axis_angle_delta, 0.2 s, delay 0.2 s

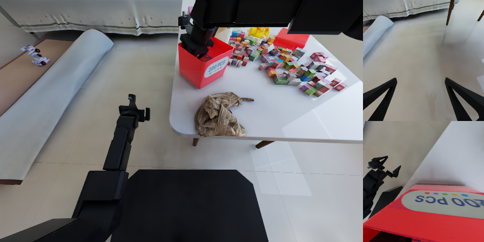R 646 -3 47, 11 26 -96, 58 -80 -15, 26. L 602 270 -195, 84 7 -53, -1 -99 -15, 99. Base. Camera 220 24 320, 51 1 -86, 0 -100 -1

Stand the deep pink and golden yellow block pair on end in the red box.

right position: -0.8 -0.4 1.5; rotation: -0.64 0.66 0.40 2.1; gripper: 2.6
left position: 0.0 0.0 0.0
base: 0.0 0.0 0.0
